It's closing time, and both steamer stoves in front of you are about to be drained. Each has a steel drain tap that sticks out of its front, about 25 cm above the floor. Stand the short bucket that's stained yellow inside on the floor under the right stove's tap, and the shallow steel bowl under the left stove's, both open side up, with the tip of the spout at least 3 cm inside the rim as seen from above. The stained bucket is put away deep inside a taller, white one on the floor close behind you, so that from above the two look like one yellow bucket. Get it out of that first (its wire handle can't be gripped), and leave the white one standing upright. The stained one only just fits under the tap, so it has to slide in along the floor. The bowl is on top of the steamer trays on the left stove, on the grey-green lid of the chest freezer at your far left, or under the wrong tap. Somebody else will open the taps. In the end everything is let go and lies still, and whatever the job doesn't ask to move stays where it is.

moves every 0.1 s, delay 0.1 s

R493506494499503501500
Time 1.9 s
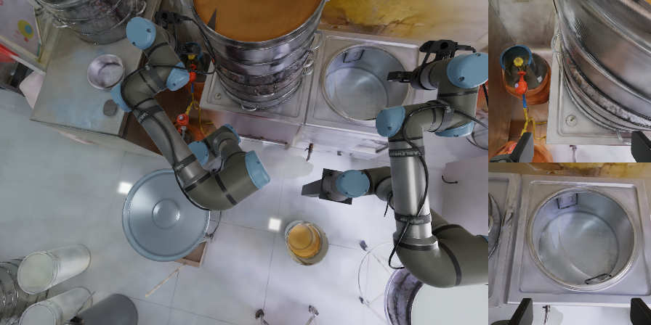C580 R624704358510589545599497484087 L421701394508588547599499484087

R485511488497505501500
R471521477495509502500
R463527472494511503500
R454534465493514504493
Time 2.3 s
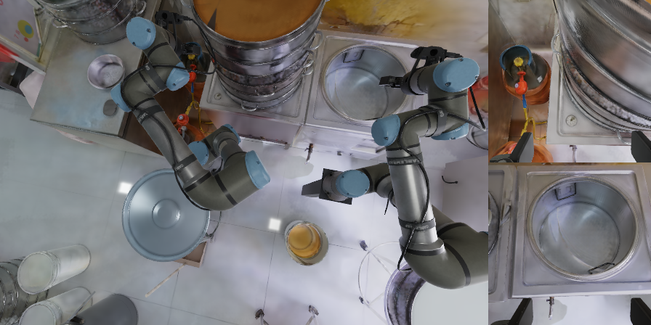C580 R615711351512591539597498475087 L421701394508588547599499484087

R451537462492514504493
R449538459492514503491
R449537459492514503500
R449536458492514503495
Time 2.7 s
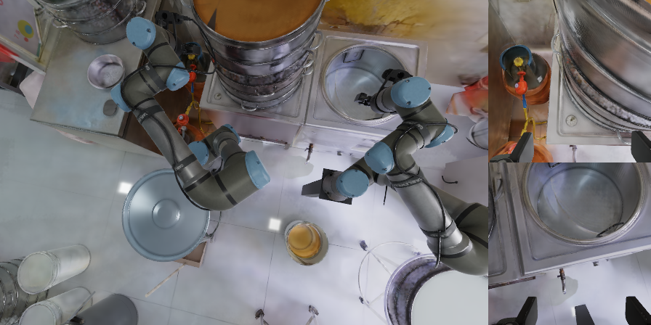C580 R599723339514595528592499460079 L421701394508588547599499484087

R448536457492514504500
R449535456493514504495
R449534455493515504500
R451534453493515503494
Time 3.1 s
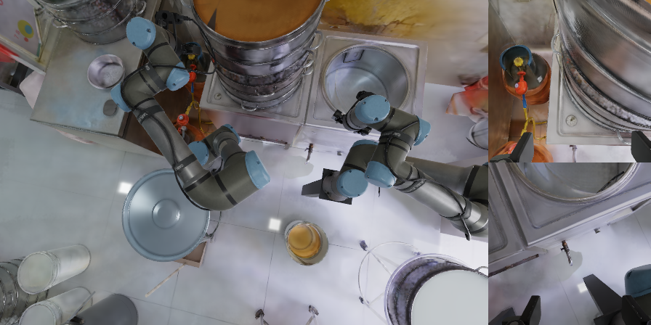C580 R580736323513598516583498444074 L421701394508588547599499484087

R452534452493515503500
R454534450495515503494
R455535449496515503500
R460537447497514502494
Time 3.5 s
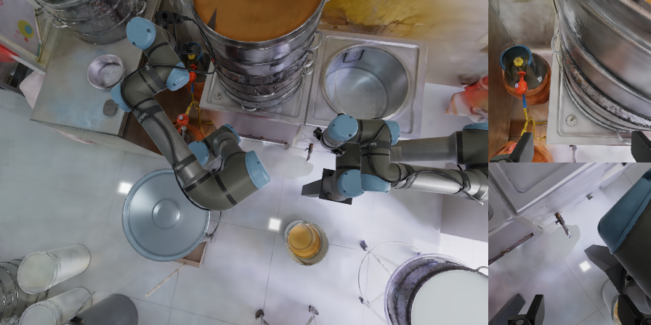C580 R562749305511599506570496429068 L421701394508588547599499484087

R464538447497512501500
R470540444499511499491
R474541443500511499495
R478543441502511498488
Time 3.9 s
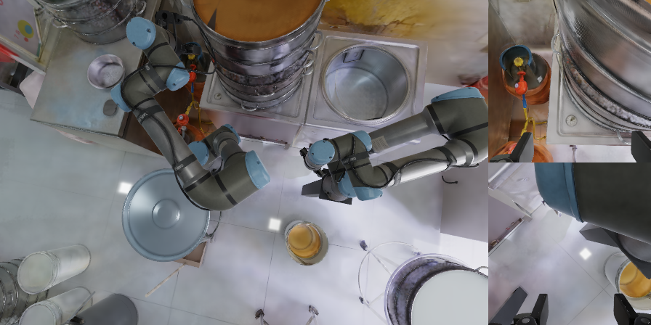C580 R549763285511599502558495419060 L421701394508588547599499484087

R480544442503511498493
R484545441504512498485
R487545441505513498492
R491545441506514499486
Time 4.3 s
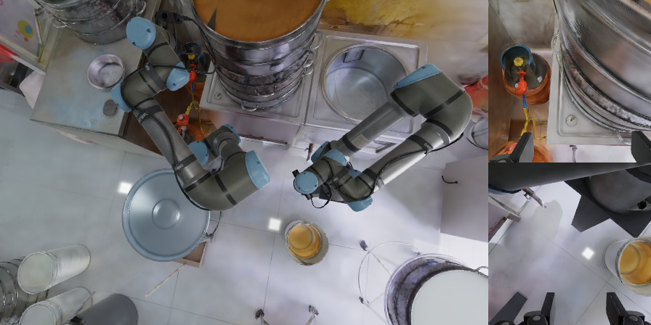C580 R542779263513599503545497411046 L421701394508588547599499484087

R493546442507514498492
R496548442507515499487
R498549443507515500493
R501551445506515502492
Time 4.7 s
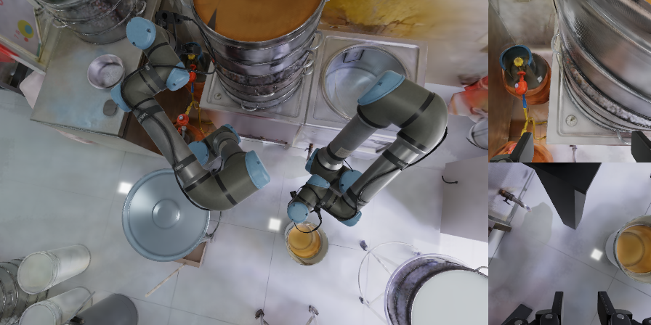C580 R540796241516598509528504404032 L421701394508588547599499484087

R503552447506515502500
R506555449504515503500
R508556450503515505500
R512558453500515506500
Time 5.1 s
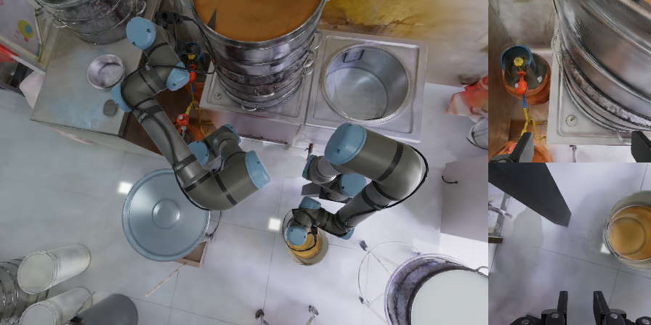C580 R541816221515598512508511401026 L421701394508588547599499484087

R514559456500514507500
R517560457498514507500
R518561458498513507500
R521561461496514507500
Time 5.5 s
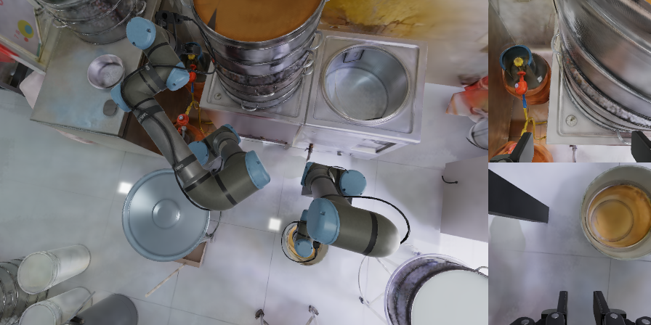C580 R547837204508599508489509401026 L421701394508588547599499484087

R522561462496513507500
R524562463495514506500
R524562463494514505500
R525563465493514504500
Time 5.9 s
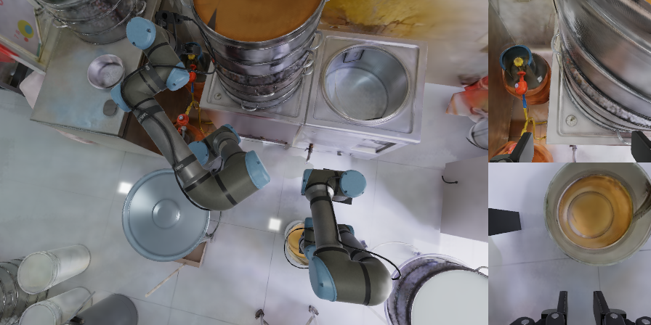C580 R555860190500600501471502404026 L421701394508588547599499484087

R525562465493513504500
R524556468493512504500
R522550472493511503500
R516537480494508502500
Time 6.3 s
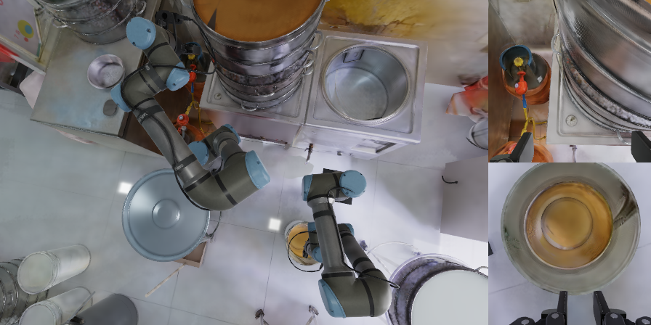C580 R564881177495600493456491411026 L421701394508588547599499484087

R511527485496506501500
R506513493498503500500
R503505497
hold
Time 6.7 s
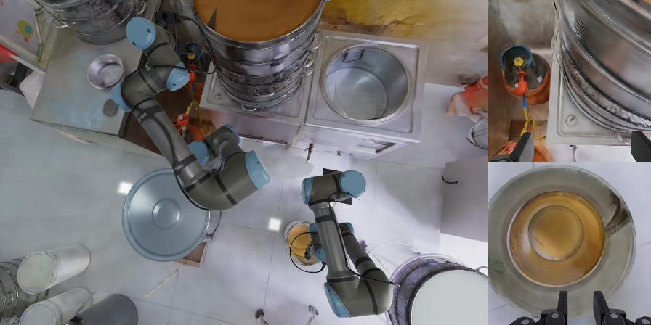C580 R568890172493599488450486415026 L421701394508588547599499484087

hold
hold
R498510497498500502500
R497519493497501503500
R495536486493502505500
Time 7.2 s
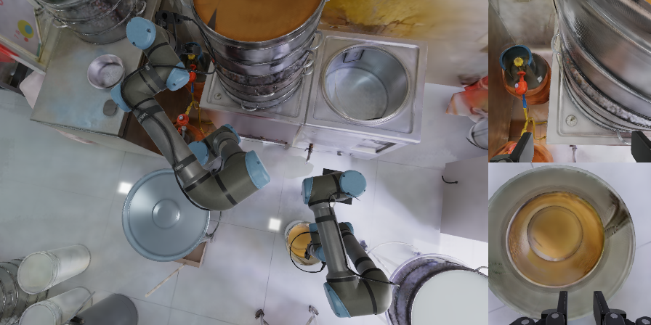C580 R568892172492599487450485415026 L421701394508588547599499484087

R495545481491502505500
R493558477489502507500
R492562475489502508500
R492565476489502507500
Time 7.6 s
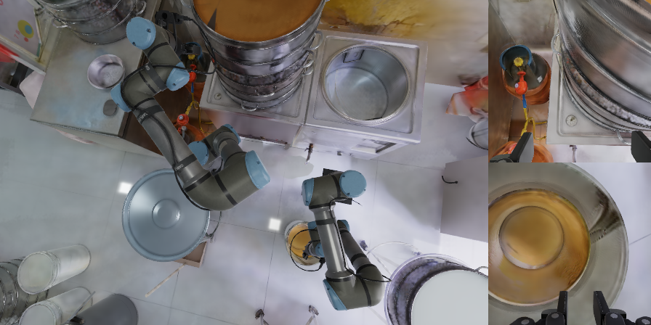C580 R565909164485596476449471419026 L421701394508588547599499484087

R492563477490502506500
R491561481493501504500
R491558483495501503500
R490556486
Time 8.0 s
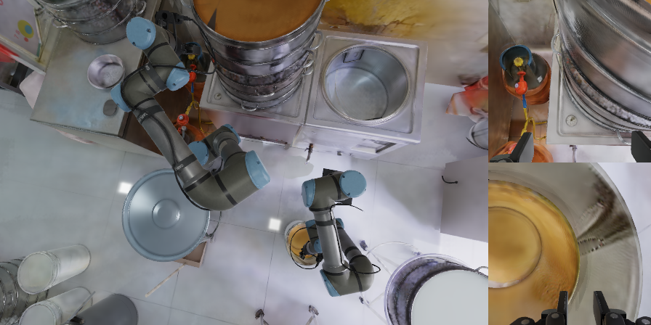C580 R562932156478591465450458424026 L421701394508588547599499484087

R490554486
R490546488
R492539490500500501500
R493528492
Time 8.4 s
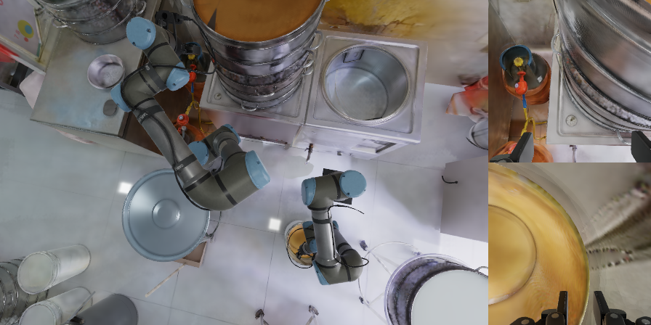C580 R559950150477590464450457425026 L421701394508588547599499484087

R494522494
R496511497
R499505500
hold
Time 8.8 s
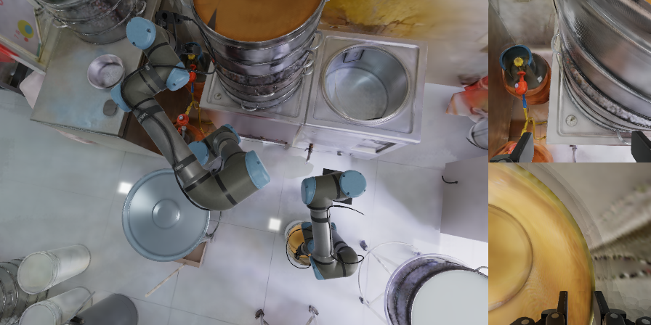C580 R557957148476590463450456425026 L421701394508588547599499484087

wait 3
R500501499
R499501499
R498501498
R498501498
R498501498
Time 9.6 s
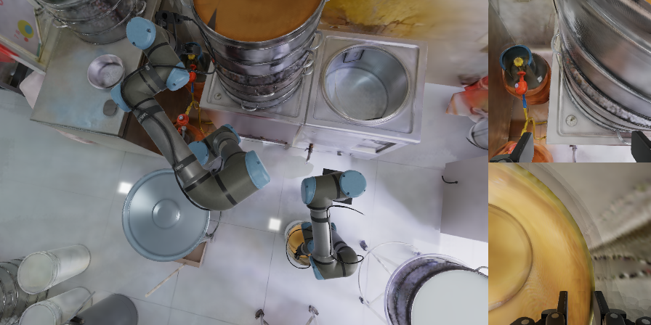C580 R557958148476590464450456425026 L421701394508588547599499484087

R498500498
R498500498
R498500497
R499501496
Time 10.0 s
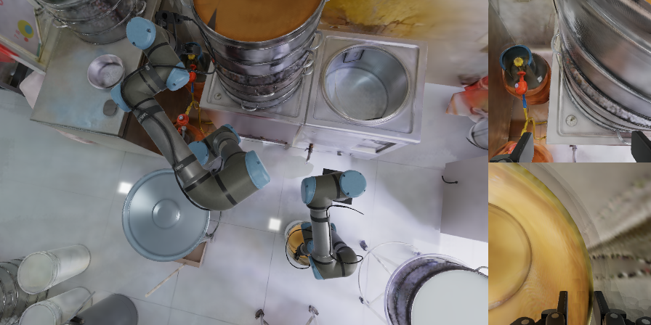C580 R556958147476590464450456425026 L421701394508588547599499484087

R499501497
R499501497
R498501498
R497501497
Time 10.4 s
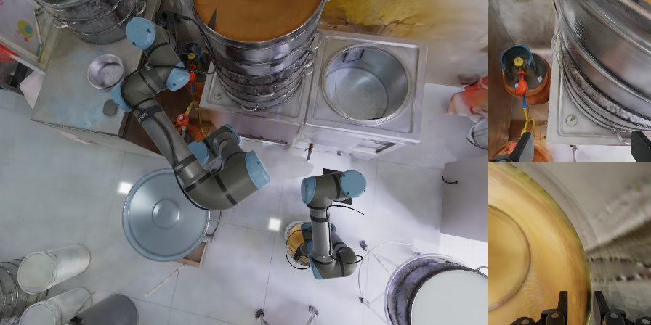C580 R556958146476590464450456425026 L421701394508588547599499484087

R498501498
R499502499
R500502500
R500503500
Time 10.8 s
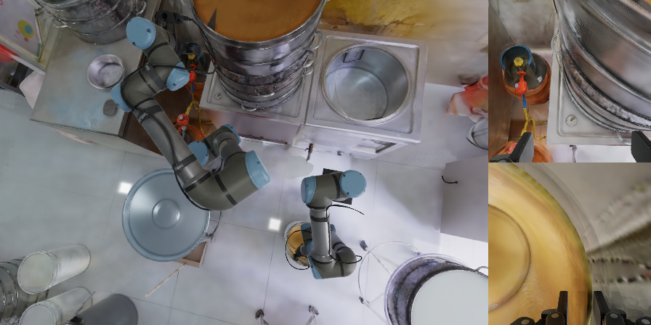C580 R556958146476590464450456425026 L421701394508588547599499484087

R500502500
R500502500
R500502501
R500503501
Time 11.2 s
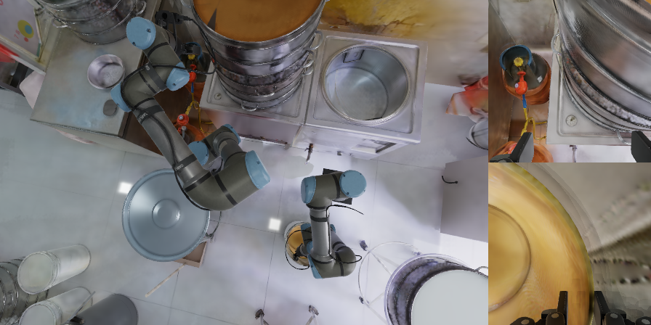C580 R556959146476590464450456425026 L421701394508588547599499484087

R500503501
R500502500
R500502500
R501503501
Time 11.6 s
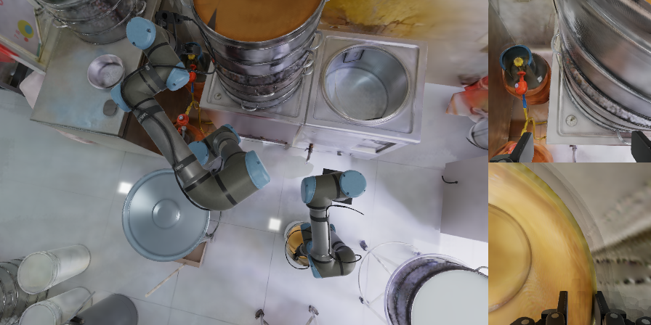C580 R556960146476590464450456425026 L421701394508588547599499484087

R501503501
R501502501
R501503502
R501503502
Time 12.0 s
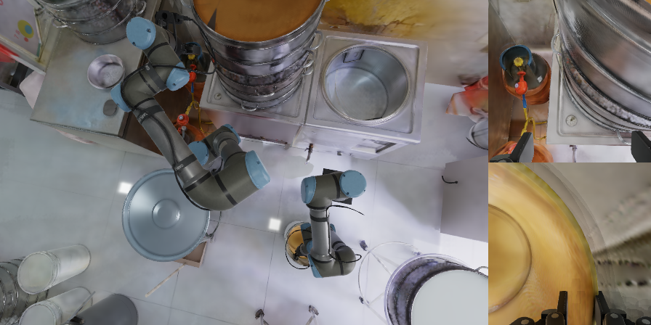C580 R556960146476590463450456425027 L421701394508588547599499484087

R501503502
R501503502
R501504502
R501504502
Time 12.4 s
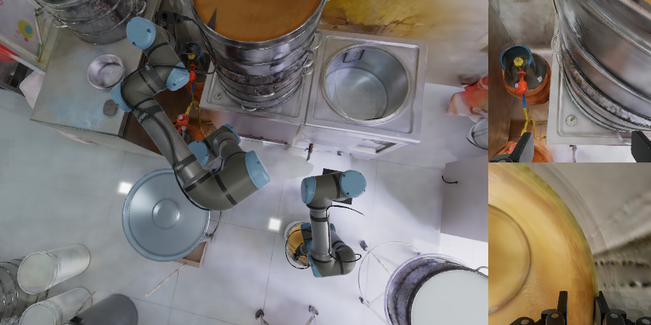C580 R556961146476590463450456425027 L421701394508588547599499484087

R500503502
R500503501
R500503501
R500503501
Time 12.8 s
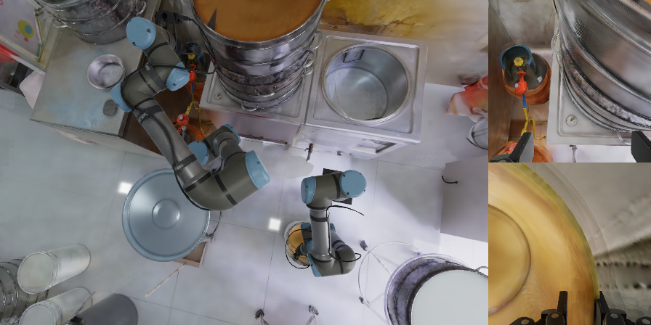C580 R556962146476590463450456425027 L421701394508588547599499484087

R500503501
R499504501
R499503501
R499503501
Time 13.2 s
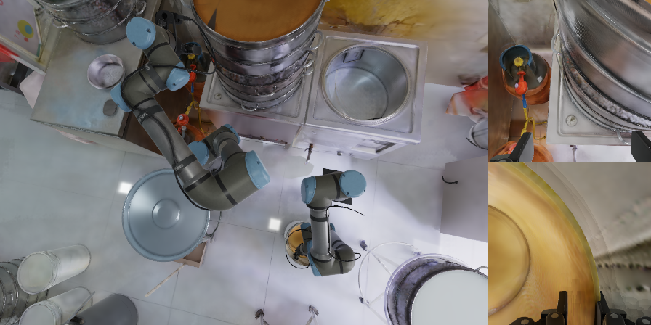C580 R556963146476590463450456425027 L421701394508588547599499484087

R500503501
R500502501
hold
hold
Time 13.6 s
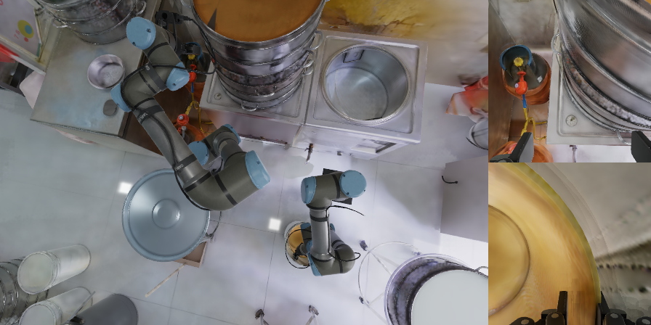C580 R556963146476590463450456425027 L421701394508588547599499484087

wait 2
R499500499500500500494
R498500498500500500494
R498499497500500500486
R498498497500500500491
R498498497500500500479
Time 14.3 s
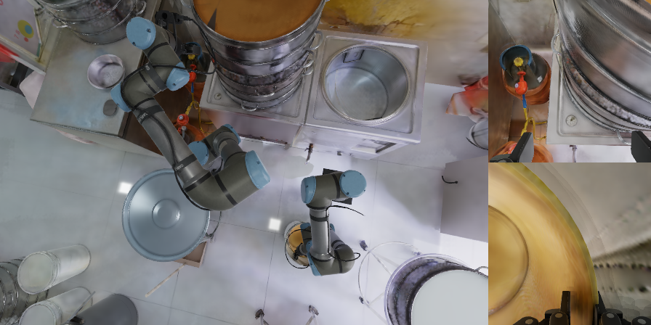C580 R556963146476590464450456425021 L421701394508588547599499484087

R498498497500500500479
R499494497500500500479
R499490497
R500484497
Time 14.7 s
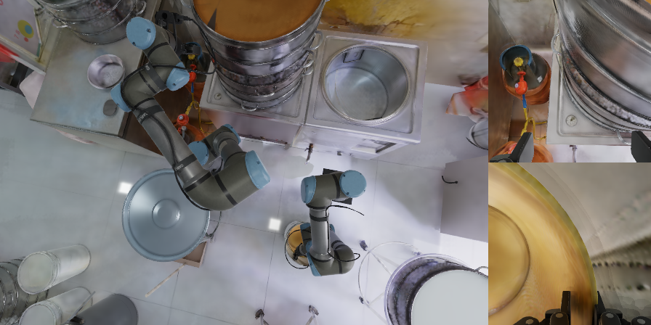C580 R555963146476590464450457424021 L421701394508588547599499484087

R500481497
R500478497
R500477496
R500476496
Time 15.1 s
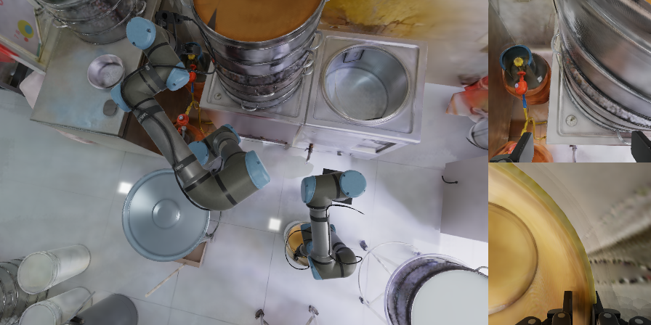C580 R555957147476590465450457424018 L421701394508588547599499484087

R500477496
R501478497
R501478496
R501479497
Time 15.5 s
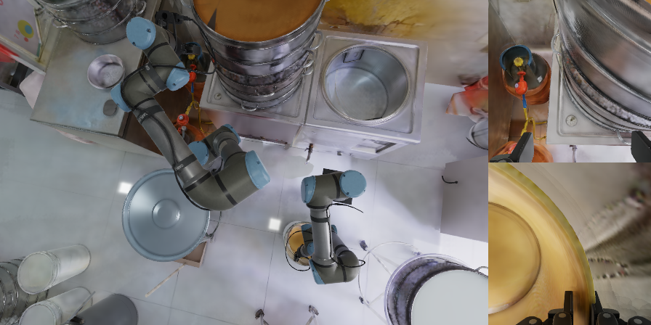C580 R556949147476590465450457424017 L421701394508588547599499484087

R501481496
R501484497
R501486496
R500489496501500499490
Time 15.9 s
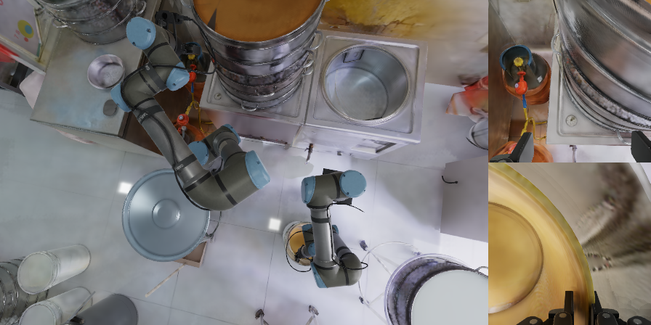C580 R556944147476590465450457424016 L421701394508588547599499484087

R500491496502500498490
R500493497503500497490
R500495498503500497490
R500495498504500497490
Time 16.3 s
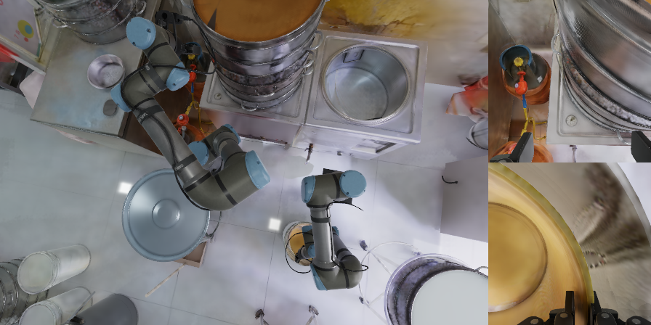C580 R556941147479592468449461423015 L421701394508588547599499484087

R500495498505500496490
R500495497507500495490
R500495497508500494490
R500494497509500494490
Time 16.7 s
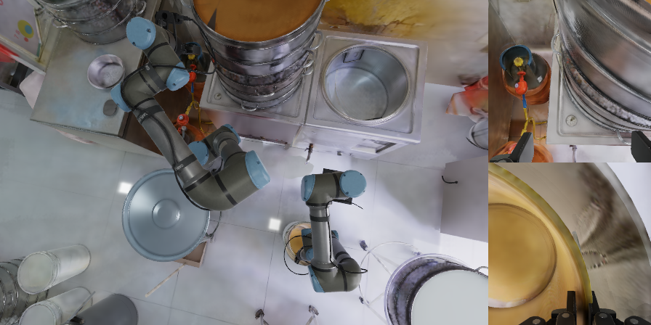C580 R556940148484596476447471420012 L421701394508588547599499484087

R500493498510500493489
R500491497511500492490
R500489497512500492491
R500485496512500491492
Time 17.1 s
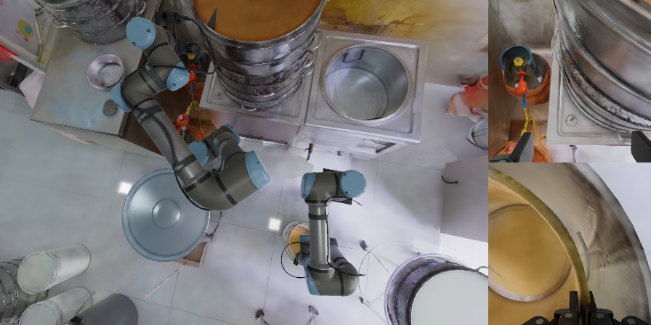C580 R557938148494599492445490417008 L421701394508588547599499484087

R500483497513500491492
R499476497510500492492
R499471496508500495492
R499468496503500498492
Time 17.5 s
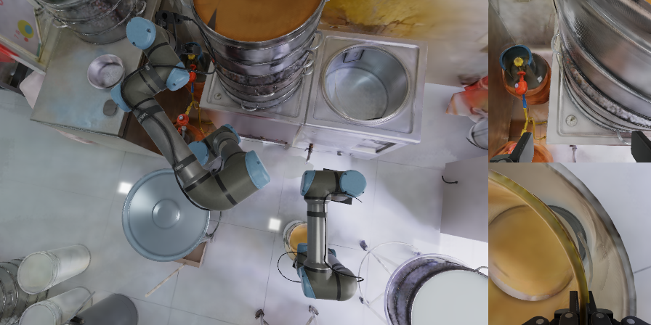C580 R557932148503600505445506417008 L421701394508588547599499484087

R499470496
R498461496
R498450495
R498438496
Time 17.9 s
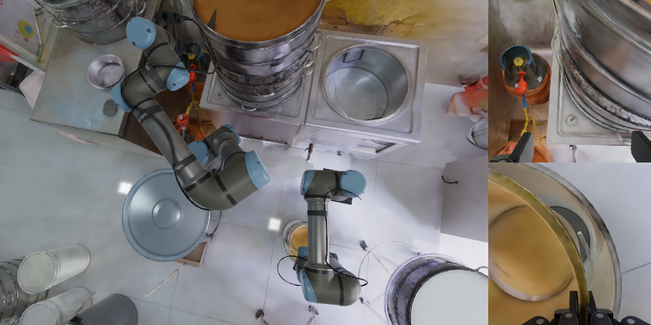C580 R557920148505600508445509417008 L421701394508588547599499484087

R498433496
R498430495
R498430495
R498430495
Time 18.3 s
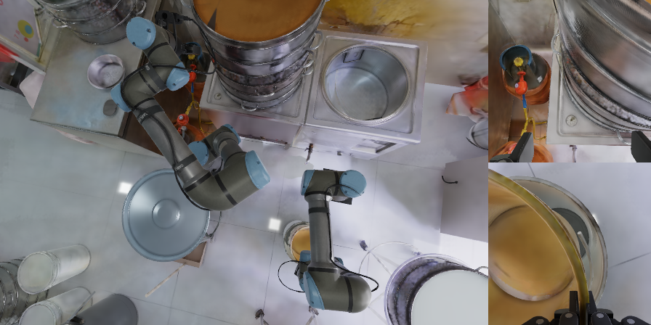C580 R556896147505600508445509417008 L421701394508588547599499484087

R498430496
R498436496498500501492
R498443496
R498459497
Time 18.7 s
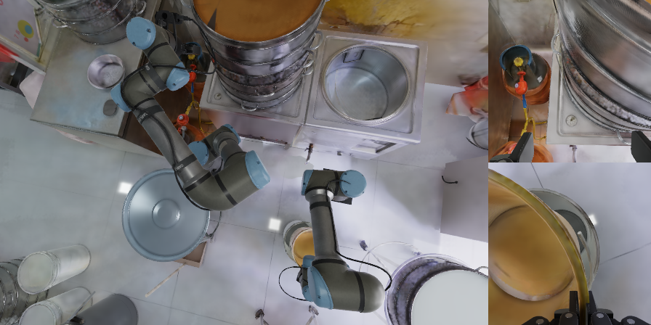C580 R556872147504600507445508417008 L421701394508588547599499484087

R499469497
R500484498
R500492498
R500498498
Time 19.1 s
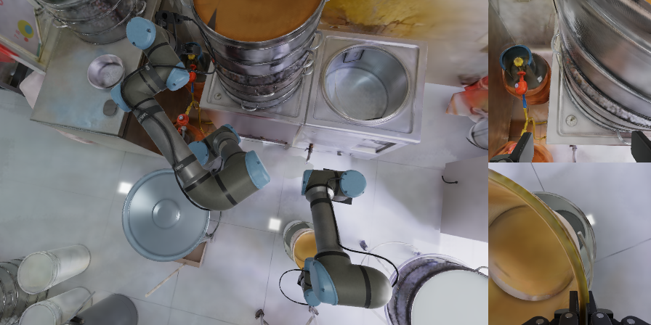C580 R556862146504600506445507417008 L421701394508588547599499484087

R500499498
R500499498
R500499498
R499499498
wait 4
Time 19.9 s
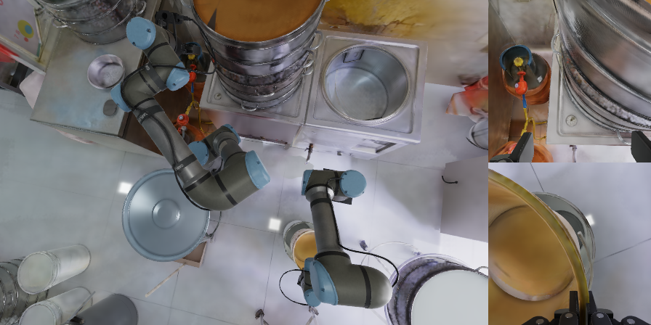C580 R556862146504600506445507417008 L421701394508588547599499484087

R495495508500497500492
R491491517499493501492
R483484533499486502492
R478481541499481503492
R470481553499476505492
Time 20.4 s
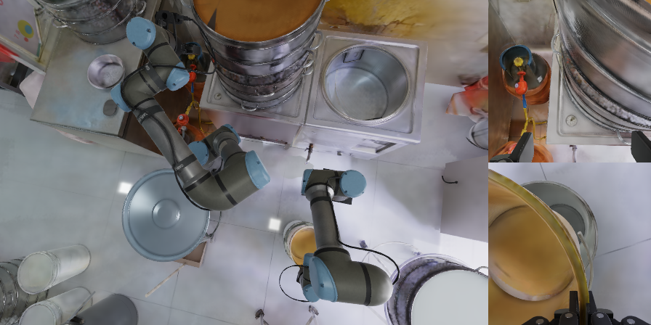C580 R552858153502600505455505411008 L421701394508588547599499484087

R466484558498474506492
R464492563498474507492
R464499562498476507492
R466512562498481507492
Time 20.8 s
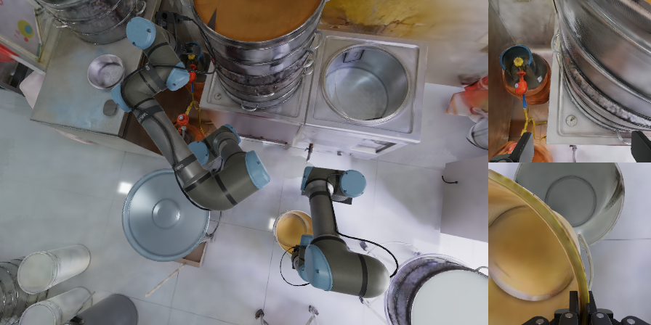C580 R539853174493600501486500401008 L421701394508588547599499484087

R467522563499485507492
R474536559498494505492
R479545555498500504492
R486554551497508501492
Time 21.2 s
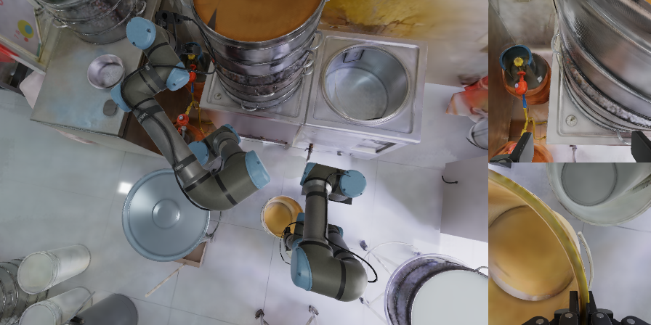C580 R528862195485599496502496400008 L421701394508588547599499484087

R489556549498511500492
R493559546498514498492
R494559545498515498492
R495560545497517498492
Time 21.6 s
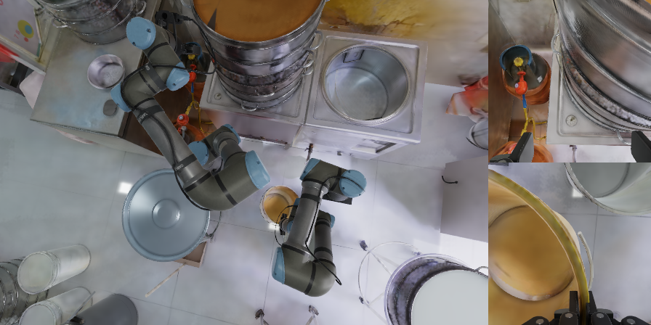C580 R523882212484599495487493401008 L421701394508588547599499484087

R494559546497519498492
R493558547497521498492
R491556548497522498492
R488552551498525498492
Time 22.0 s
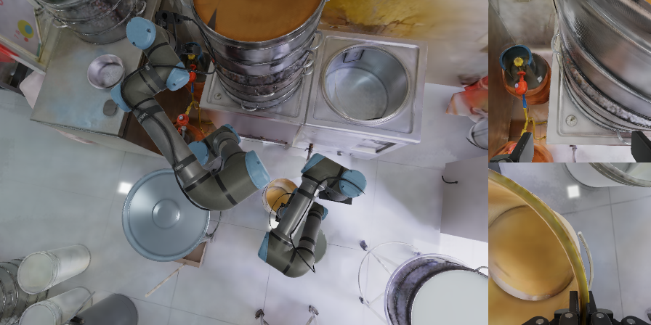C580 R520903228485599494463489408008 L421701394508588547599499484087

R485550553498527497492
R481544556498530497492
R479542558498531496492
R477538560498532496492
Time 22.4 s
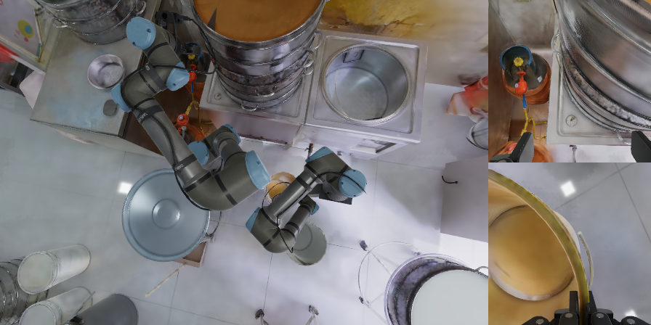C580 R513921247486599496433488426008 L421701394508588547599499484087

R477537560498532496492
R479535561498531497492
R480535561498530496492
R486537561498527496492
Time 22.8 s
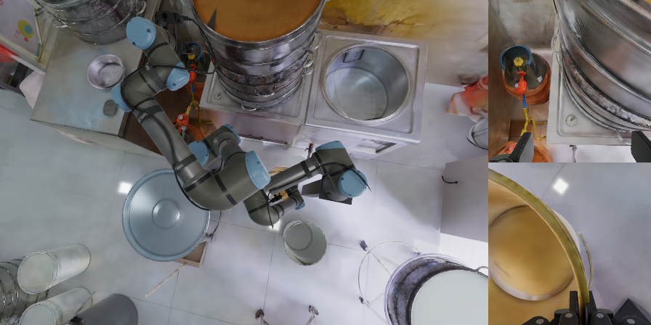C580 R504934269489599498409489459008 L421701394508588547599499484087

R489539560499525496492
R500538555500518496492
R506535549500512495492
R513529535500505495492
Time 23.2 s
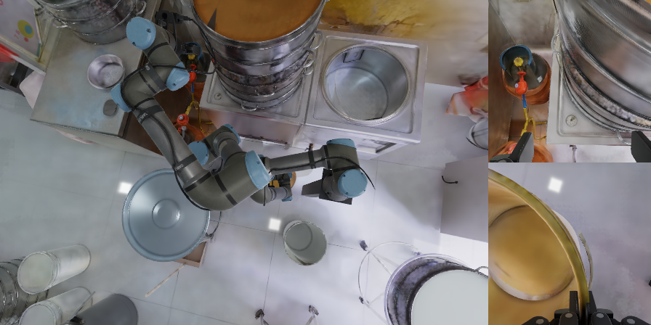C580 R499947290493600499401493487008 L421701394508588547599499484087

R513525523500503496492
R513521513500501496492
R512520510500500497492
R511518508500500497492
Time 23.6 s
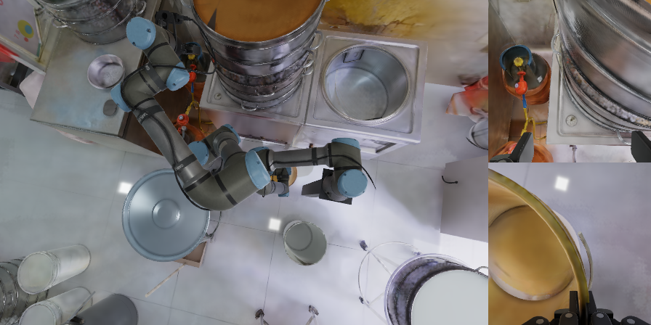C580 R502956298498600500400498490008 L421701394508588547599499484087

R510517508500500497492
R508511505
R506506502
R504502500
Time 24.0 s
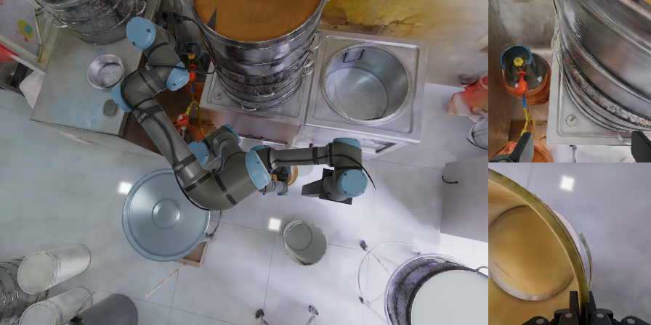C580 R504961301500600500400500490008 L421701394508588547599499484087

R504501500
R504501500
R504501500
R502501500
hold
